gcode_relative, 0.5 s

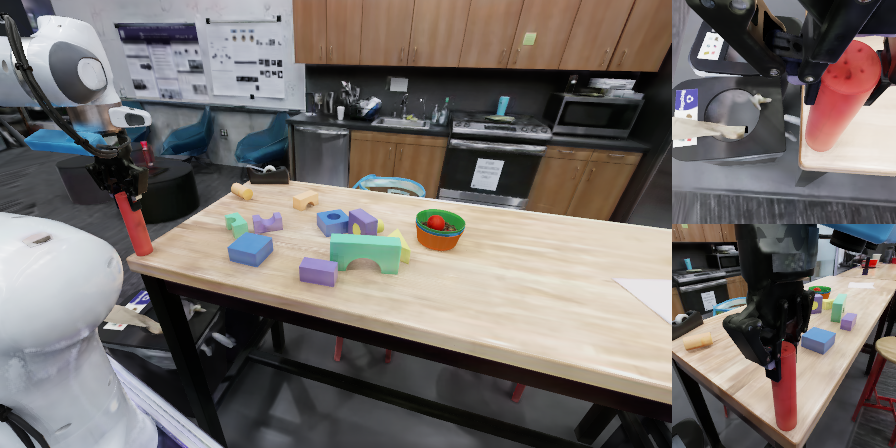R 286 309 127, -1 1 -100, 23 -97 -1, 35. Camera -39 -380 418, 78 40 -48, 46 -89 1

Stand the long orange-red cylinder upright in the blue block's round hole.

G91 G1 X0.0 Y0.3 Z2.8 A-0.3 B0.1 C0.0 S0.4
